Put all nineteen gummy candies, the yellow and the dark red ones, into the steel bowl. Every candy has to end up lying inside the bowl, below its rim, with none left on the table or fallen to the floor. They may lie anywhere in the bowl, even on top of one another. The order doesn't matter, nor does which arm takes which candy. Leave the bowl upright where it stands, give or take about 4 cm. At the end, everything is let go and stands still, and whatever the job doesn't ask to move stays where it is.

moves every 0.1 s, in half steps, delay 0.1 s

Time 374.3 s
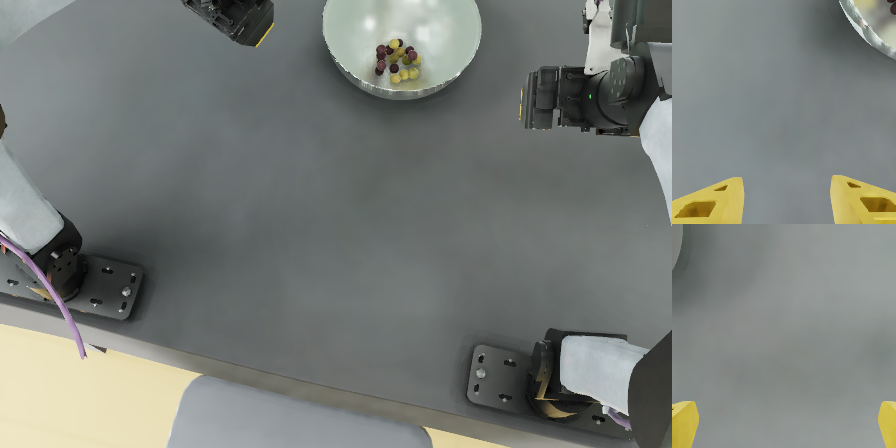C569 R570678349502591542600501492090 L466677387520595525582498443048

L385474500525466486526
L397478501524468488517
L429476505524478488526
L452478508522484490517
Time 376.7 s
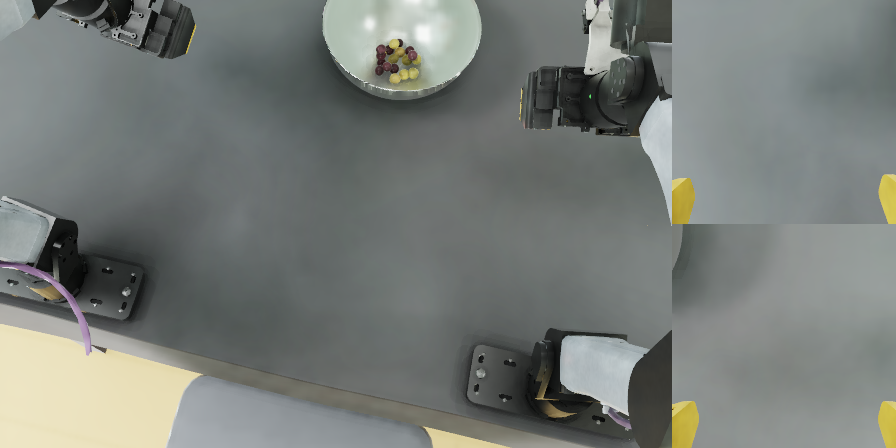C569 R570678349502591542600501492090 L443674385519589542593498463089

hold
hold
hold
hold
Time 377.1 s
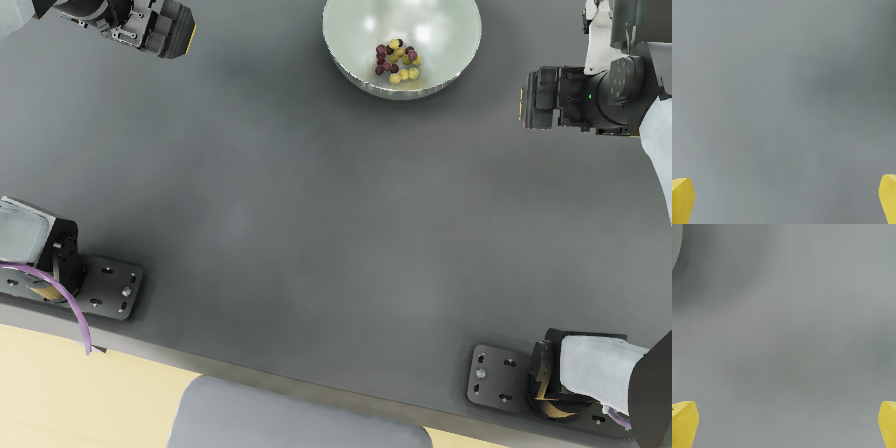C569 R570678349502591542600501492090 L443674385519589542593498463089

done
